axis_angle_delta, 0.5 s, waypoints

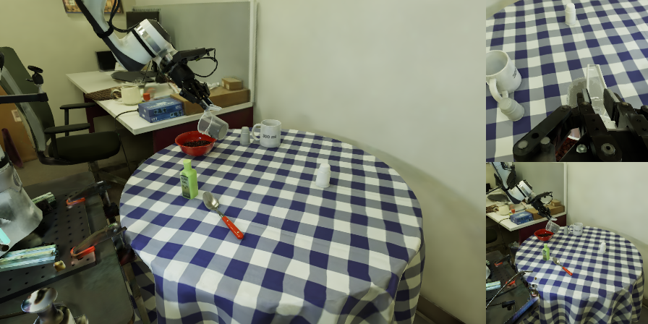R 592 185 199, 31 -70 -64, -91 -41 0, 23. Camera 183 -642 468, 49 73 -47, 83 -56 0

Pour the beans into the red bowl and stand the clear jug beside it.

position: -1.0 3.8 -1.5; rotation: -0.92 -0.40 0.00 22.6; gripper: 0.0
